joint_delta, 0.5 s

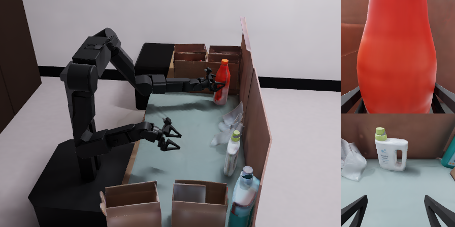R joints 2 6 -2 -114 -6 0 42, 440 -231 125, 94 1 -35, 1 -100 0, 86. L joints 32 -12 9 52 6 1 6, 657 405 111, 96 28 4, 28 -96 1, 81. Camera 542 -1551 1193, -9 82 -56, 99 10 0

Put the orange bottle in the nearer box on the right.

R438500539486449551517481 L411522464755520450357460
